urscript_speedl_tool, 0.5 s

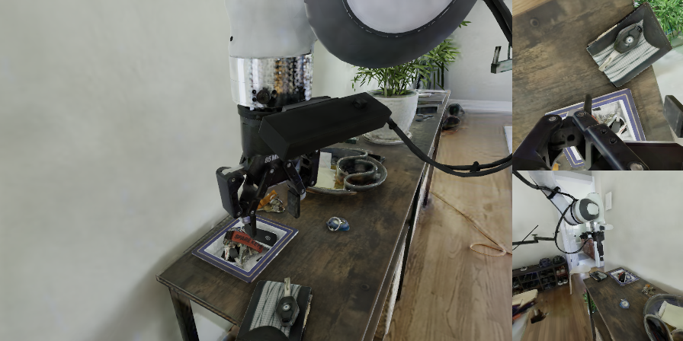R 5 239 337, -4 100 4, -84 -1 -55, 69. Camera 396, -3 43 90, 100 8 0

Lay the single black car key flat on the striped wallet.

speedl(in_tool([-0.087, -0.058, -0.078, -0.03, -0.09, -0.41]), a=5)
rq_move(0)
